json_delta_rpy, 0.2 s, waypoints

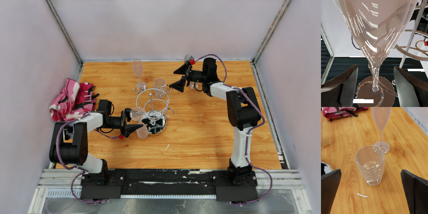R 472 -35 165, 25 97 -8, 97 -25 -5, 93. L 220 124 184, 0 -100 -10, 100 0 -4, 53. Camera -177 13 968, 51 2 -86, 0 -100 -2

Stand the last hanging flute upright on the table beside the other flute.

{"right": {"position": {"x": 0.8, "y": 1.0, "z": 2.0}, "rotation": {"roll": 0.2, "pitch": -0.7, "yaw": 0.1}}, "left": {"position": {"x": 0.0, "y": 0.0, "z": 0.1}, "grip": 0.56}}
